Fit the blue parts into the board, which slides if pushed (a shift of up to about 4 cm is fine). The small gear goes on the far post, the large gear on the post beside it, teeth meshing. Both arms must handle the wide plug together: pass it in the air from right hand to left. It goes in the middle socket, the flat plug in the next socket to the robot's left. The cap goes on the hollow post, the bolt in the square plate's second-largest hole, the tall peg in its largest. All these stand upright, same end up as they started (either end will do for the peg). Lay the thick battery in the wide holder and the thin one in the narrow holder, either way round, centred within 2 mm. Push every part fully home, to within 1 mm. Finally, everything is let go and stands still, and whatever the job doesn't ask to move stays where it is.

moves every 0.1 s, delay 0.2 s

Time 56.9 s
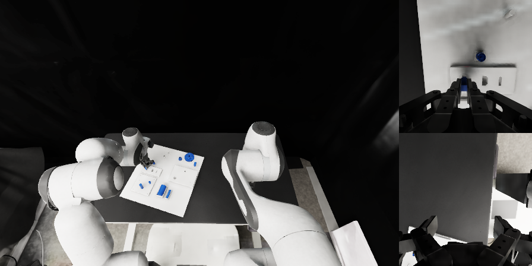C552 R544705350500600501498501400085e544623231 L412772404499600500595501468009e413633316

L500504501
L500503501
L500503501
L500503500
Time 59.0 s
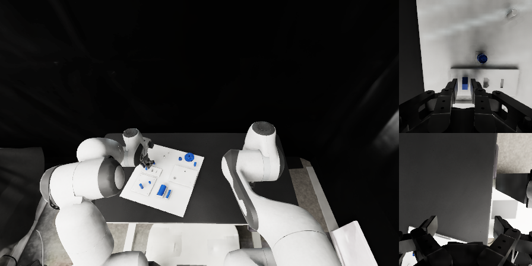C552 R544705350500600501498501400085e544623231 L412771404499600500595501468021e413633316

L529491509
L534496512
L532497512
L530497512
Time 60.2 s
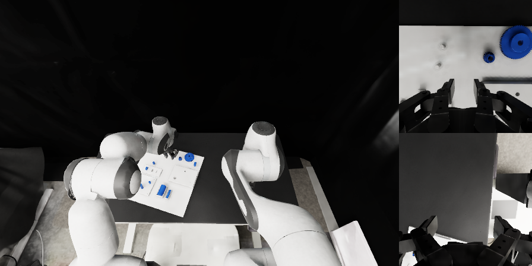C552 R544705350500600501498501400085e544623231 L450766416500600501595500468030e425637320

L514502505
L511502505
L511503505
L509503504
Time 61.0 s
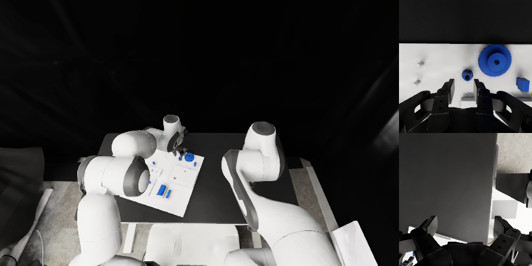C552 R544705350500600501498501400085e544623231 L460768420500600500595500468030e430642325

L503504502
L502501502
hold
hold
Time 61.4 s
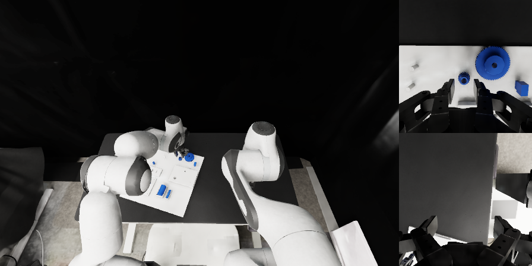C552 R544705350500600501498501400085e544623231 L462770420500600500595500468030e430643326

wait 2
L500503500
L500506499
L500509500
L500508501
L500507501
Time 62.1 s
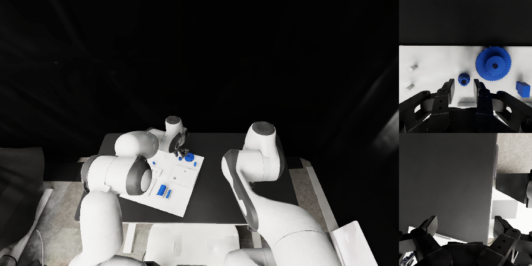C552 R544705350500600501498501400085e544623231 L462772420500600500595500468030e430644327

L500506500
L500506500
L500504501500500500470
L500501501500500500470
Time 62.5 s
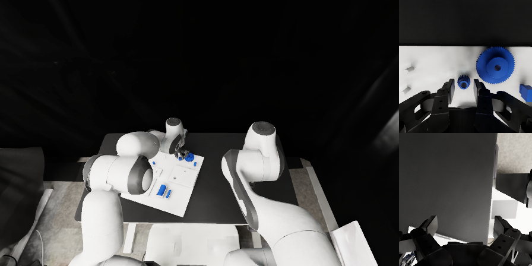C552 R544705350500600501498501400085e544623231 L462775420500600500595500468030e431645328

L500499501500500500473
L499500500500500500482
L499500499500500500486
L500500499500500500486
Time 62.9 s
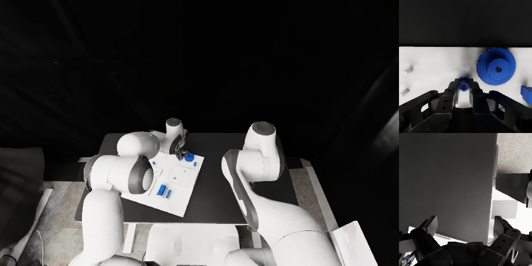C552 R544705350500600501498501400085e544623231 L462775420500600500595500468014e431645328

L500495499500500500486
L500491499
L493487503
L487487507
L479490512
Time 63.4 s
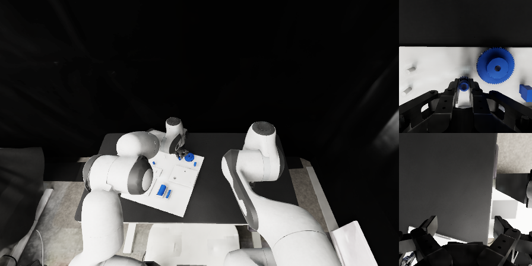C552 R544705350500600501498501400085e544623231 L461772421499600500595501468014e430645327

L477491514
L478494514
L481497512
L486499509
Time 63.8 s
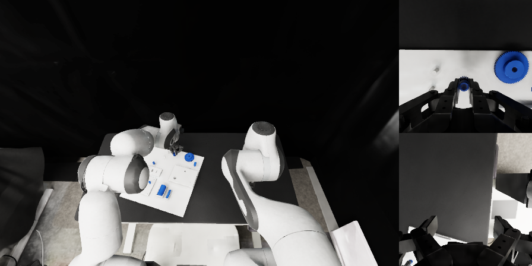C552 R544705350500600501498501400085e544623231 L451768426499600500595501468014e427644327

L489499508
L491499507
L492501506
L493501505
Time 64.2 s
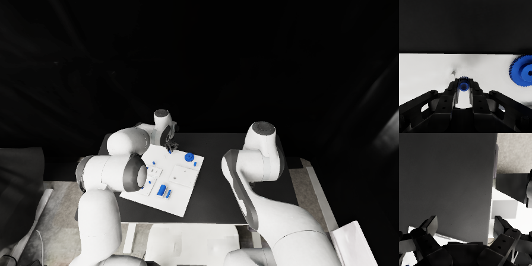C552 R544705350500600501498501400085e544623231 L446768430499600500595501468014e425645329

L495500504
L496502503
L496504503
L496506504
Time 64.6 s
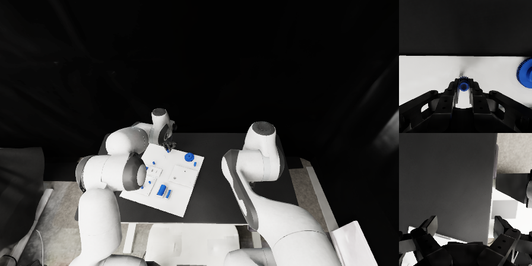C552 R544705350500600501498501400085e544623231 L443768431499600500595501468014e424647330

L497503503
hold
hold
hold
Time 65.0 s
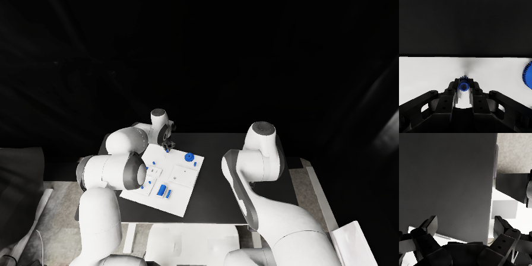C552 R544705350500600501498501400085e544623231 L442770432499600500595501468014e424648331

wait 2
L501502501
L501504501
L501506501
L500506501
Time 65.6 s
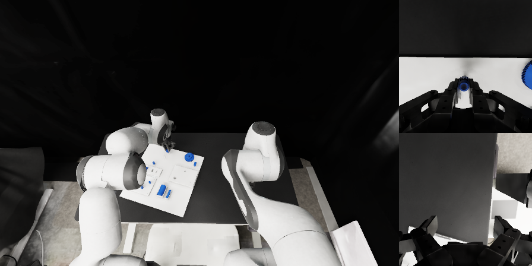C552 R544705350500600501498501400085e544623231 L442770432500600500595500468014e424648331

L500505501
L500505501
L499505501
L499506501
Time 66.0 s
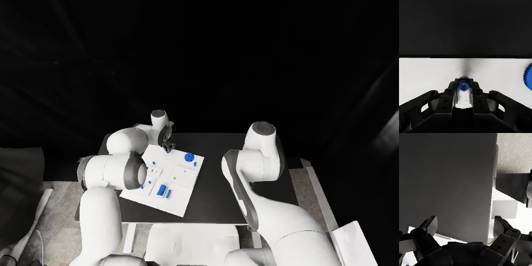C552 R544705350500600501498501400085e544623231 L442772432500600500595500468014e424649331

L500506501
L500506501
L500505502
L499504501
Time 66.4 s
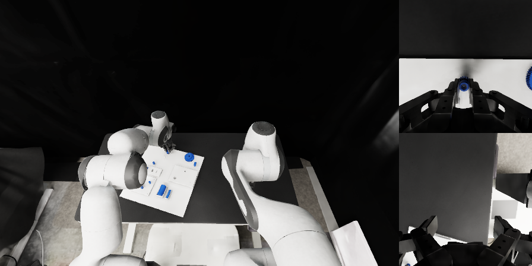C552 R544705350500600501498501400085e544623231 L442774432500600500595500468014e424650332

L500504501
L500504501
L500504501
L500505501
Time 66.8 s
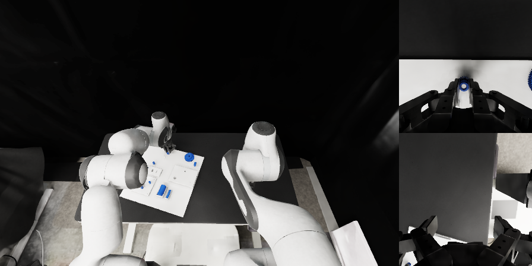C552 R544705350500600501498501400085e544623231 L442775432500600500595500468014e424651333

L500505501
L500505501
L500505501
L500505501
L500505501
L500505501
L500505501
L500505501
L500503501500500500514
L500500501500500500513
L500495501500500500513
L500489501500500500506
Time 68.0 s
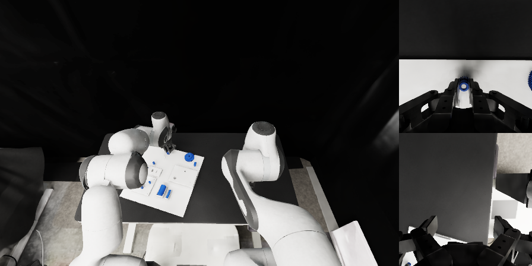C552 R544705350500600501498501400085e544623231 L442776432500600500595500468021e424650332

L508485498
L516486495
L525491492
L527493492
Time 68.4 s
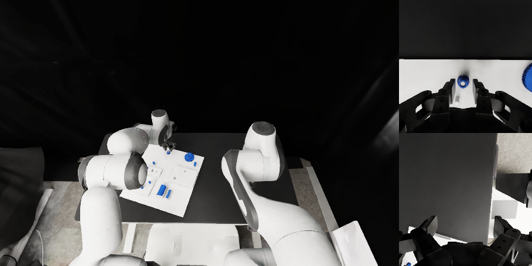C552 R544705350500600501498501400085e544623231 L445770432500600500595500468027e425648331

L527494492
L527494492
L528496492500500500520
L528497492500500500520
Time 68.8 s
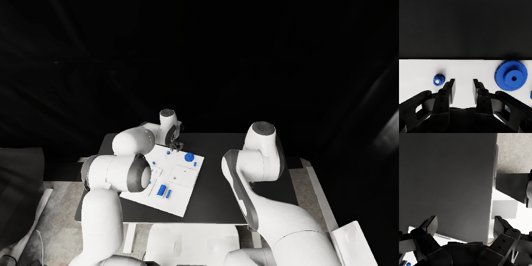C552 R544705350500600501498501400085e544623231 L457767429500600500595500468027e430646329

L526499493500499500517
L522500493500499500509
L516500495
L512502497
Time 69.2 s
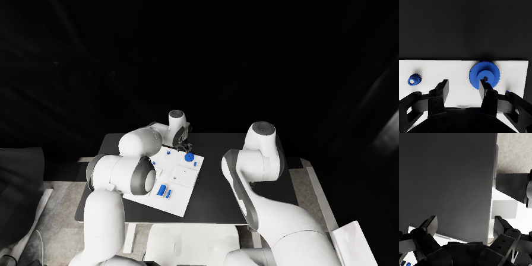C552 R544705350500600501498501400085e544623231 L469767425500600500595500468047e433646327

L510503498
L510504498
L508504499
L506503500
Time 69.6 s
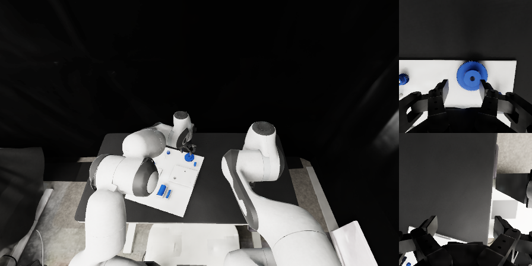C552 R544705350500600501498501400085e544623231 L473768424500600500595500468047e435646327

L504504500
L504506500
L504507500
L502505501
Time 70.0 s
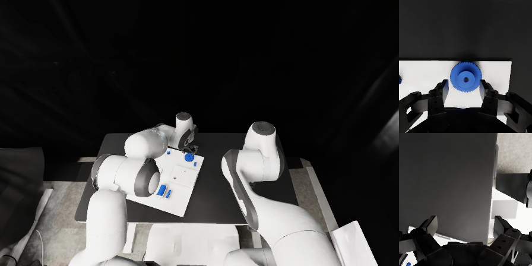C552 R544705350500600501498501400085e544623231 L476769423500600500595499468047e436647328

L500502501
hold
hold
hold
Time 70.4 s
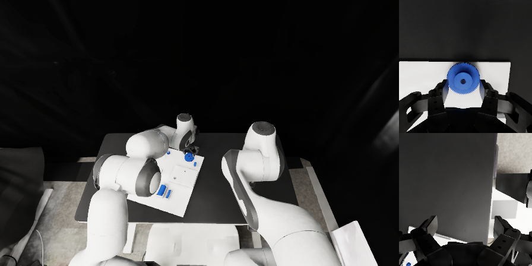C552 R544705350500600501498501400085e544623231 L476770423500600500595500468047e437648328

L499504501
L499507501
L500509501
L500508501
L500507501
L500507501
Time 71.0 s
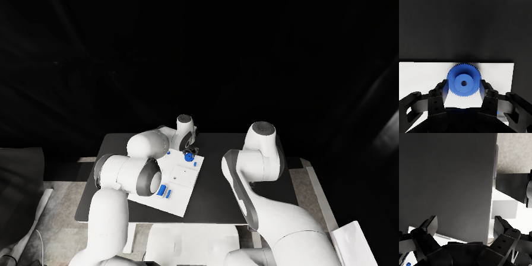C552 R544705350500600501498501400085e544623231 L476773423500600500595500468047e437649329

L500507501
L500504501500500501460
L500501501500500501460
L500500500500500500460
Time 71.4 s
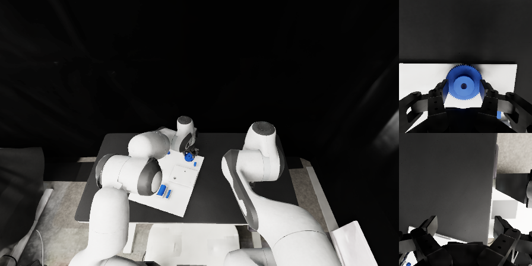C552 R544705350500600501498501400085e544623231 L476776423500600500595500468044e437650330

L500501500500500500464
L500501500500500500469
L500501500500500500469
R497504504499496501500 L500497500500500500469
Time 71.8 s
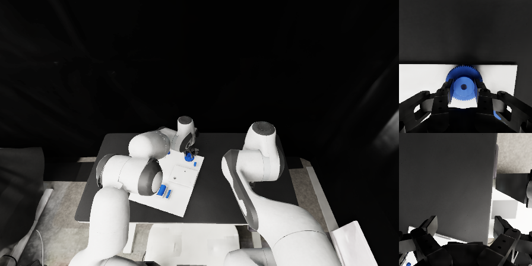C552 R544705350500600501498501400085e545623232 L476775423500600500595500468031e438650330

R493507507498492502500 L500492500
R487513514497489504500 L491488500
R485516518496487505500 L482486499
R483519520496487505500 L472490499
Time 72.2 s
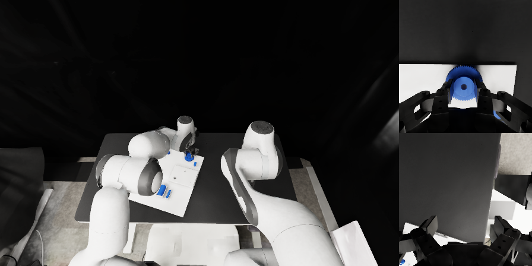C552 R541708353497600498509499400085e546621237 L475773423500600500595500468031e436649329

R483519521496486505500 L469492499
R482519521497486505500 L470493499
R482518520497487505500 L470493499
R482519520496486505500 L470494499
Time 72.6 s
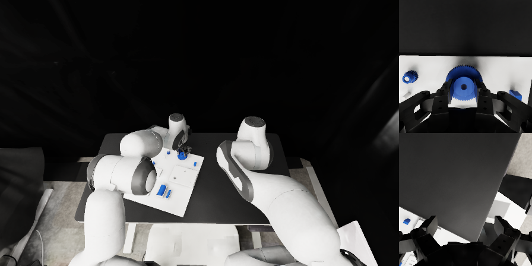C552 R534717361492599491530494405085e547616253 L462770424499600500595501469031e432645327

R482519521496486505500 L469495500
R482519522496487505475 L469496500
R482519521497487505475 L470497500
R482519520496486505478 L473499499
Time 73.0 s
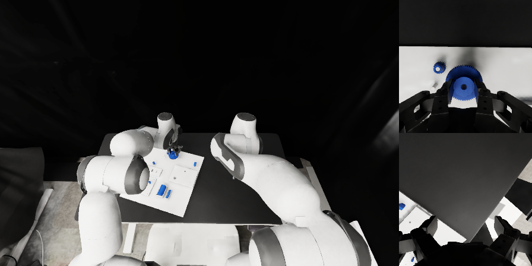C552 R527725369487598484550492414082e545615270 L448768424499600500595500469031e427643326

R482519521496486504487 L475500499
R483518520496487504495 L483502500
R485515517497489504500 L491503500
R489510512498492503500 L497503500
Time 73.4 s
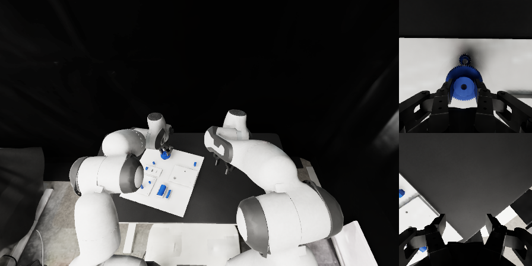C552 R520734378486596476567492427060e541617286 L437769424499600500595500469031e424642326

R492508510498493503500
R492507508498493503500
R493507508497494502500 L501498501
R494506506498495501500 L501498501
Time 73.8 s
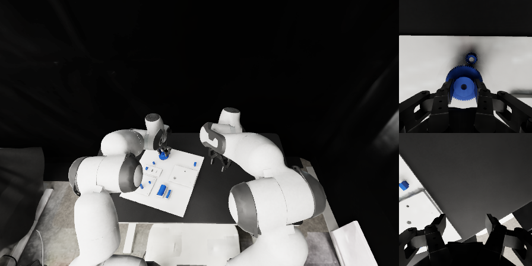C552 R516738382485595472576493435060e539620295 L436770424500600500595500469031e423642326

R495504505499496502500
R496503504499496502500
R496504504498495502500
R495504505498495501500
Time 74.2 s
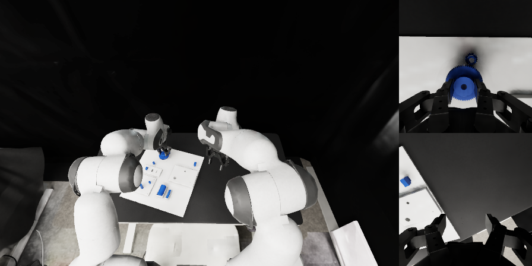C552 R514740384485594469580494441060e537622300 L436770424500600500595500468031e423642326

R496504505499496501500
R498502503
hold
hold
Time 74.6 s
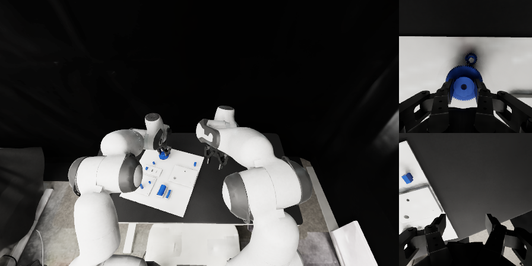C552 R513741386485593467584494446060e536623303 L436769424500600500595500468031e423642326

hold
L500502500
L500504501
L500505501
L500506501
L500506501
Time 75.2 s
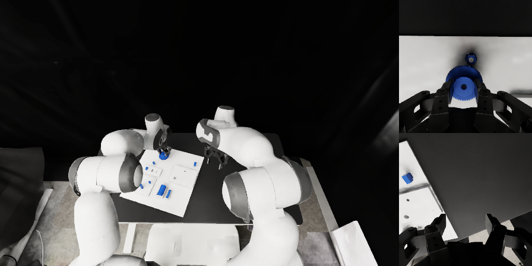C552 R513741386485593467584494446060e536623303 L436770424500600500595500468031e423642326

L500506501
L500506501
L500505501
L500506501
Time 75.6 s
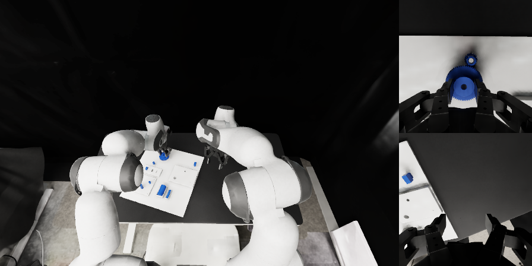C552 R513741386485593467584494446060e536623303 L436772424500600500595500468031e423643327

L500506501
L499506501
L499506501
L499505501
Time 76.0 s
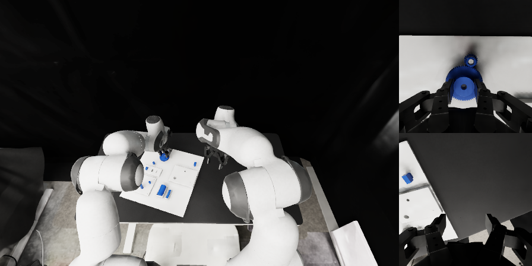C552 R513741386485593467584494446060e536623303 L437774424500600500595500468031e423644328

L500505501
L500505501
L500506501
L500506501
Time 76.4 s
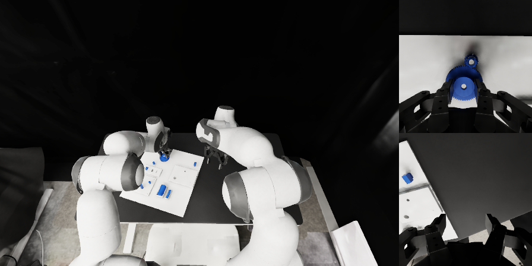C552 R513741386485593467584494446060e536624304 L437775424500600500595500468031e423645328

L500506501
L500500500
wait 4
R497503504499499501500 L500500500500500500514
R493507508499497501500 L500500500500500500514
R487513514499495501500 L500494500500500500514
R483516517499494501500 L500489500500500500509
R481517521498494502500 L499483493502502498500
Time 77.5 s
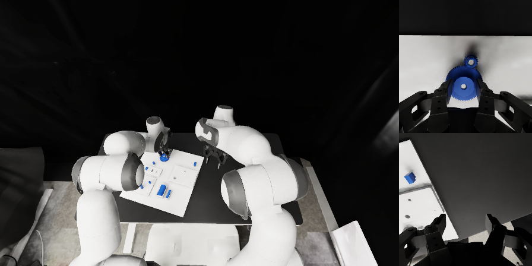C552 R510744389485592465586495449060e535627308 L437775424500600500595500468044e423643327

R481518522498495502500 L499482487505504497500
R482519523498495502500 L498482480509507495500
R481518521498494501500 L498482477511508494500
R481518522498494501468 L498483475512508494500
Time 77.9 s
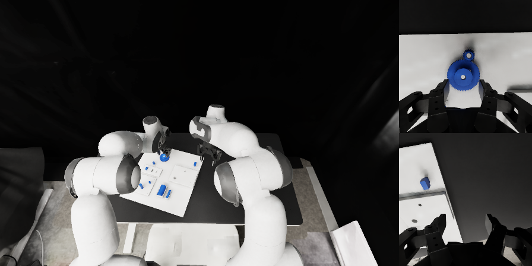C552 R502752398486591462590496457060e531635320 L436767420504600507593499463045e421637321

R481519522499494501468 L498483475511508494500
R483519520499495501471 L500484477510508494483
R486516517499495501480 L500486481509507494483
R490510514499496501489 L499490486507505496486
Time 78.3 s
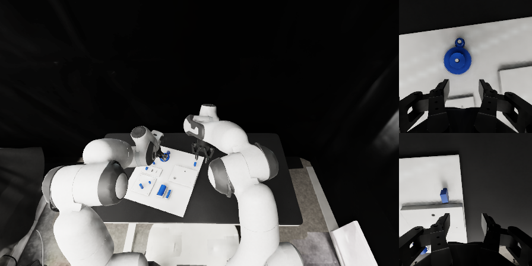C552 R494761406487590458594498465039e528646329 L435760410514597522588498452042e417628310

R492508511499497500500 L500493488506505497495
R494508509499497500500 L501492491506505497500
R494509507499497500500 L500493491506504497500
R496507506 L500494493505503497500
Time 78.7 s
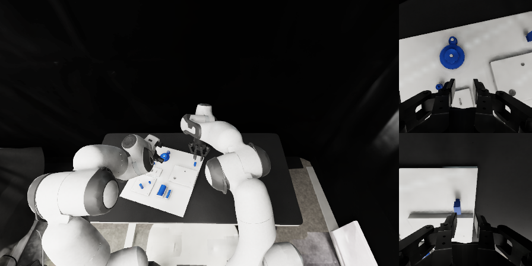C552 R490765411487589456595499470028e526654335 L434756405521593530584499445028e414624303

R497504505500498500500 L502496495503502498500
R497503504 L501496496503503498500
R497505503500498500500 L501495496504503498500
R498506504500498500500 L500495495504503497500
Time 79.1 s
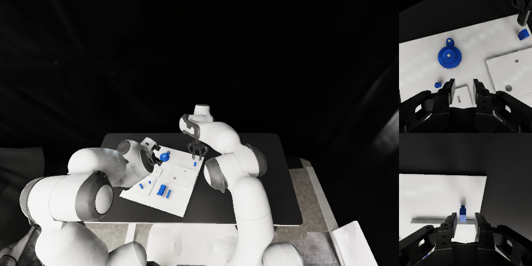C552 R488768413487589455596500472028e525659338 L434754403524591534581500442028e412623300

R498506504499498500500 L501496495504503498500
R499503502 L501497498502502499500
hold
L502499501
